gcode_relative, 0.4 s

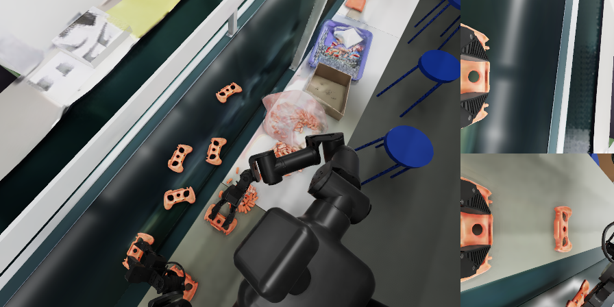R 230 22 33, -10 80 -59, 99 13 0, 43. L 404 331 77, 76 26 -59, 32 -95 0, 43. Camera 164 23 1018, 22 -26 -94, -75 -66 0

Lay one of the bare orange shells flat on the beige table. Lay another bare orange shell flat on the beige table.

T1 G91 G1 X0.2 Y-0.3 Z-2.4 A0.0 B0.1 C0.2 S59.3
T2 G91 G1 X0.0 Y0.0 Z0.0 A0.0 B0.0 C0.0 S28.3
